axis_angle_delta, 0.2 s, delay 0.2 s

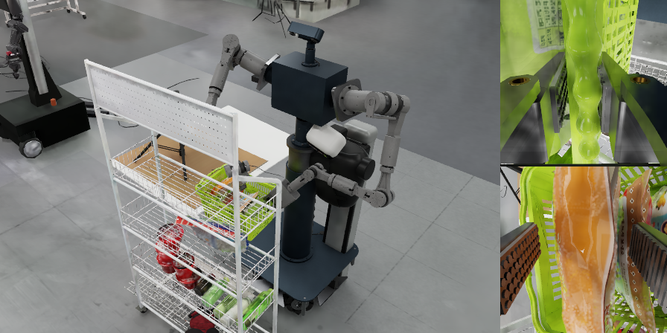R 236 -179 -81, -39 -60 -70, 2 75 -66, 60. L 214 -3 -169, 10 -60 -80, -11 79 -60, 16. Camera 1488 1054 1192, -61 -55 -56, -67 74 0

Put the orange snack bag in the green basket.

right position: 3.2 1.4 6.8; rotation: 0.98 -0.17 0.10 6.3; gripper: 6.2
left gripper: 0.0
